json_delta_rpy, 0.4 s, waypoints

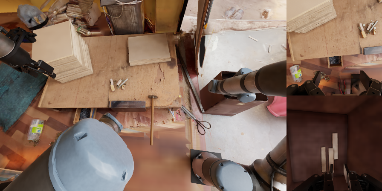R 447 -489 -145, -22 0 -97, -97 -2 22, 28. L 297 502 331, -1 0 -100, 2 -100 0, 88. Camera 81 -4 767, 36 11 -93, 13 -99 -7

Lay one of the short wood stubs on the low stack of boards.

{"right": {"position": {"x": -0.6, "y": 0.6, "z": 124.0}, "grip": 0.31}, "left": {"position": {"x": 0.1, "y": 0.2, "z": 0.0}, "rotation": {"roll": -0.1, "pitch": 0.1, "yaw": 0.0}}}
